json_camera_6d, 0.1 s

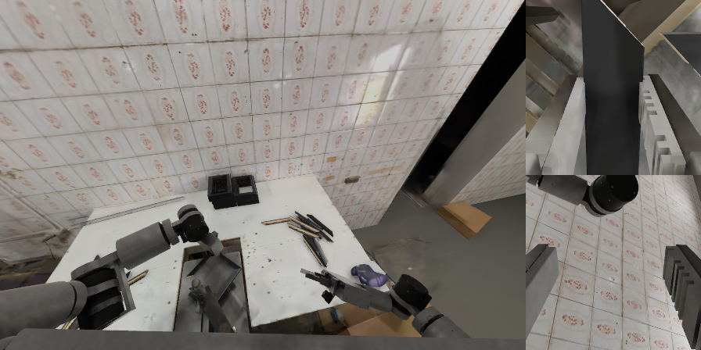R 134 299 539, -94 -34 0, 8 -25 -97, 38. L -222 332 786, 8 71 70, 84 34 -44, 19. Base. Camera 793, -2 -77 -64
{"right": {"position": [0.134, 0.299, 0.539], "rotation": [-0.330, 0.907, -0.261, 0.085, -0.247, -0.965], "gripper": 0.038}, "left": {"position": [-0.222, 0.332, 0.786], "rotation": [0.544, -0.615, 0.571, 0.835, 0.335, -0.436], "gripper": 0.019}, "base": [0.000, 0.000, 0.000]}

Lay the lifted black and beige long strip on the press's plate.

{"right": {"position": [0.134, 0.299, 0.539], "rotation": [-0.330, 0.908, -0.260, 0.086, -0.245, -0.966], "gripper": 0.038}, "left": {"position": [-0.221, 0.337, 0.785], "rotation": [0.542, -0.615, 0.572, 0.837, 0.333, -0.435], "gripper": 0.000}, "base": [0.000, 0.000, 0.000]}
